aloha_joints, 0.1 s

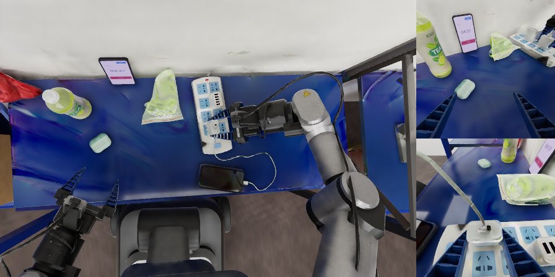R joints -48 -43 60 -38 42 -76 -31, 358 -126 62, -14 85 -52, 99 14 -2, 44. L joints 54 27 -11 -128 -70 -14 12, 214 195 117, 84 -34 -42, -37 -93 0, 90. Camera 297 -15 870, 3 -12 -99, 0 -99 12
[0.934, 0.479, -0.196, -2.238, -1.224, -0.237, 0.201, 0.89, -0.841, -0.746, 1.041, -0.670, 0.730, -1.326, -0.542, 0.43]

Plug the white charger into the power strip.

[0.934, 0.479, -0.196, -2.238, -1.224, -0.237, 0.201, 0.91, -0.853, -0.699, 1.048, -0.579, 0.741, -1.343, -0.576, 0.33]
